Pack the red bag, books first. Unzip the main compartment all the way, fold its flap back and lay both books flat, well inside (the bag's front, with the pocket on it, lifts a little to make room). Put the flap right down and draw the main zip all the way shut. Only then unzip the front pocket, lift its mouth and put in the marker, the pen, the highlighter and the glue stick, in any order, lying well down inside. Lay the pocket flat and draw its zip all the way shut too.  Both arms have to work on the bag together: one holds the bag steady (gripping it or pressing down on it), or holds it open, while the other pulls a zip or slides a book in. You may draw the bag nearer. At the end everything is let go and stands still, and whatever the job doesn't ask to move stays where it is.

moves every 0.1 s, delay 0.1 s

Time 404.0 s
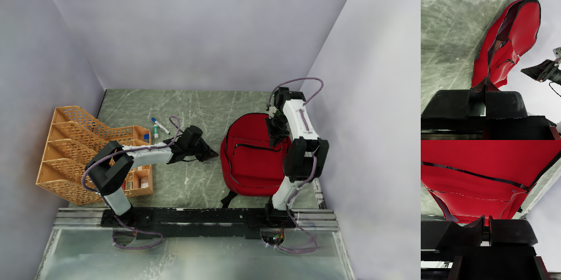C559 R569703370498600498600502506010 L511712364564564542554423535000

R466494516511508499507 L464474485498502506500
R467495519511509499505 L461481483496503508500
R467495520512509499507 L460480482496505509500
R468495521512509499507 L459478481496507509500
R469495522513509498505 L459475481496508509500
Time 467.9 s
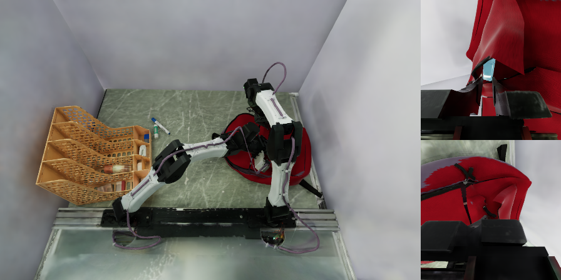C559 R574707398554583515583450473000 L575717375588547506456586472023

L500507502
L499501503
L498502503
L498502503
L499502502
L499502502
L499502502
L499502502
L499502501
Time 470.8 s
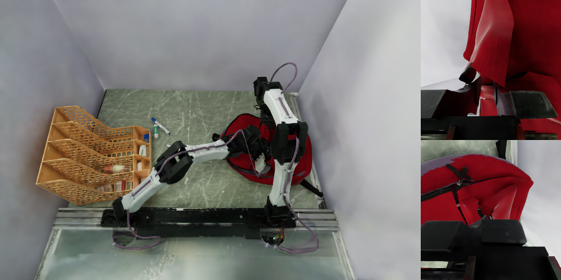C559 R579708397548587511586456472000 L575718375588547507456586474028

R507496505 L492503501
R507496505 L486502503
R507497505 L478501503
R507498502 L471497503
R506499500 L462494504497500503500
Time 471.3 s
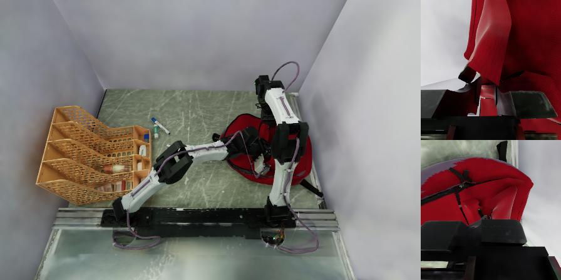C559 R580707399545588512586459471000 L573718374589545507458587475028

R506499500 L457490507497500503500
R506499500 L451485508498500503500
R505499500 L447482509498499503500
R505499500 L446480508499498503500
R504499500 L453475506
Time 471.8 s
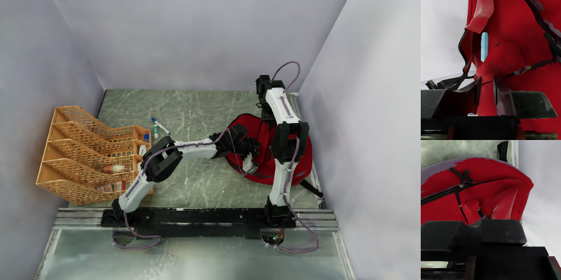C559 R581707399546588511586459471000 L555718375586550506454583470028

L464464502502501498500
L477465501503502496500
L482464500504502495500
L484464500504502495500
L484464500504502495500
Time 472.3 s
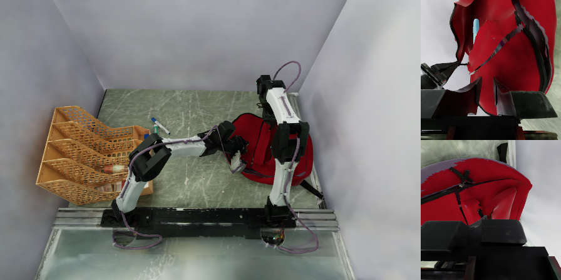C559 R581707399547587511586458470000 L546716375585552506452582468028

L486461502504503494500
L487462503504502494500
L488465502504503495500
L488468501504502495500
L489469500504503495500
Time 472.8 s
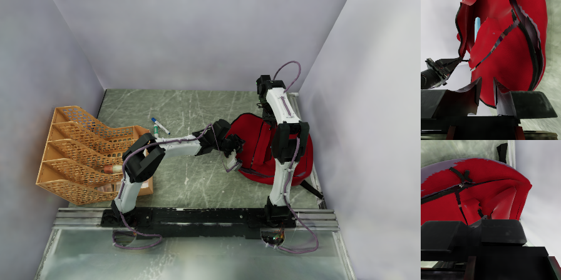C559 R582707399547587511586457470000 L543713375586551506453582469028

L489469500504502495500
L492469501504502495500
L495469502504502495500
L496470502504502495500
L497472502504502495500
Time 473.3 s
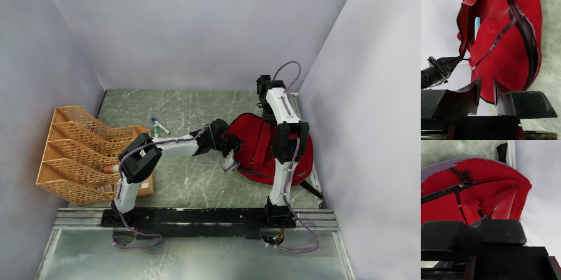C559 R582707399547587511586457470000 L541712375586552506453582469028

L497472502504502495500
L497472502504502495500
L497474502504502496500
L498482501503502497500
L500494500
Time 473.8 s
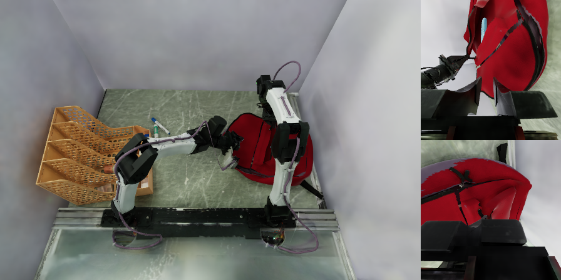C559 R582707399547587511586457470000 L540704376588547507456586472028

L501503499
L501506500
L501506500
L501505501
L501505501
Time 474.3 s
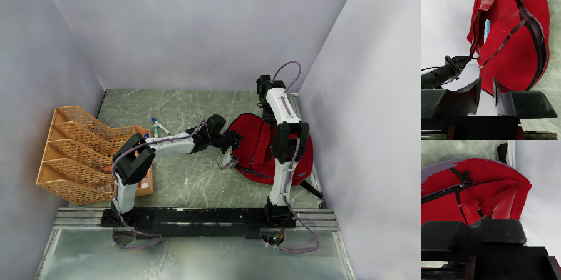C559 R582707399547587511586457470000 L540704375588547506456586473028

L501505501
L501505501
L501504501
L501504501
L501504501
L501504501
L501502501
hold
L500498500
L500497501
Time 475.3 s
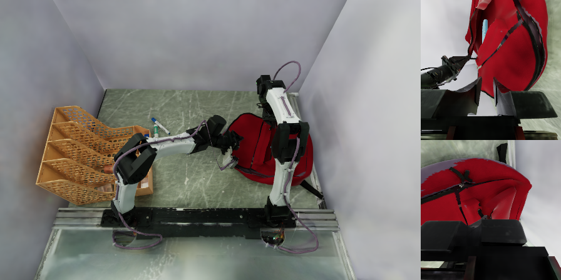C559 R582707399547587511586457470000 L540705375588548505455585473028

L500497501
R498501492501502500500 L478488509491487502500
R496503485503505501500 L455478518481475504500
R494504477506508502500 L437472525473464505500
R493499473510510503500 L427461528471457504500
R491491475515512503500 L432463525471453501500
R491489478517513504500 L441474519471451500500
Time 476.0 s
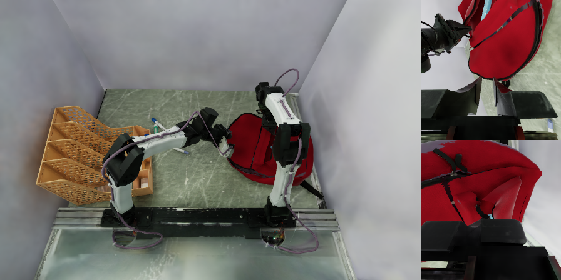C559 R580711390548588508583458464000 L523699384580556521467571438028

R491493478516514504500 L445486515470449500500
R491497477515514505500 L445492514470448500500
R491500475514515505500 L443490516471446500500
R491501474513516506500 L442486517473445499500
R491501474513516507500 L442488516473445500500
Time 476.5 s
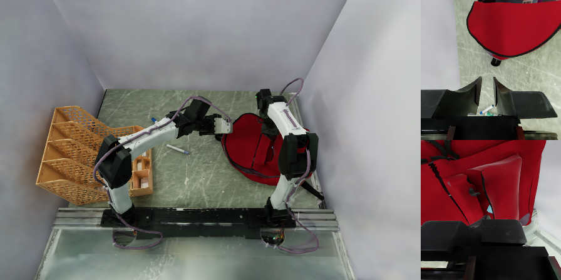C559 R578710380546588514576468443000 L504693391559568544516543411028

R491502474512517507500 L442496514472446501500
R490504474512517507500 L441507512475445500500
R490506475511516508500 L440516510478443499500
R491509480509513507500 L439517507483442498500
R492510485506509506500 L442510510488441497500
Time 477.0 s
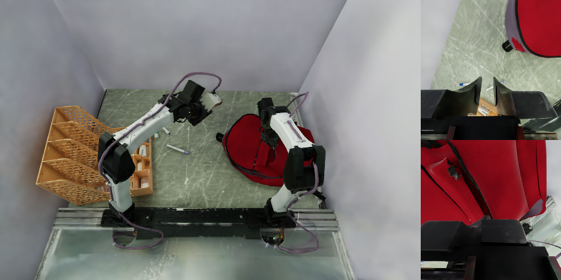C559 R576711372545588516566480427000 L486693396530580552568520430028

R493512490503505505500 L444506514491440496500
R493515492501503505500 L445505516493440497500
R494516493501501505500 L445508516494440497500
R495517494501501505500 L444512513494440498500
R495517495501501505500 L444515511499440498500
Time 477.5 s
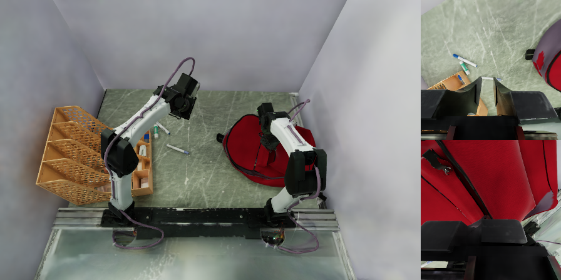C559 R575716370543589515564482425000 L470695404499584554599510487028

R495516495500500505500 L444515510504440499500
R495512496500500504500 L445517509508440500500
R496509495500500504500 L446518511511441501500
R497507495500500503500 L450527510511444503500
R497506495500500503500 L452534508511446504500
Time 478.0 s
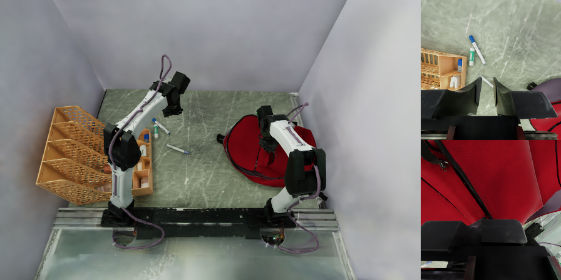C559 R574718370542589516564483425000 L455702409468582548586504550028

R497505495 L464552503508461505500
R497505495 L474567498505475505500
R498503495 L482554496504486506500
R498501495 L488529503505492505500
R499499497 L491504510508495504500
